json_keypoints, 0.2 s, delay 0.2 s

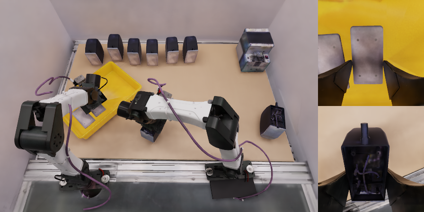R 197 6 98, 38 -26 -89, -54 -84 1, 62. L 352 298 22, 44 37 -82, 64 -77 -1, 60. Camera -117 -5 842, 47 -2 -88, -6 -100 -1
{"right": {"points": [151.1, 36.8, 205.0, 219.1, 40.7, 98.0, 174.9, -28.4, 98.8]}, "left": {"points": [299.8, 254.1, 120.5, 377.7, 267.5, 21.7, 326.3, 329.2, 22.2]}}

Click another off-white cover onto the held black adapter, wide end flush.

{"right": {"points": [150.0, 37.9, 183.5, 219.4, 50.2, 72.4, 161.3, -40.8, 78.6]}, "left": {"points": [282.4, 251.1, 188.4, 357.4, 277.0, 93.3, 319.3, 324.0, 95.4]}}
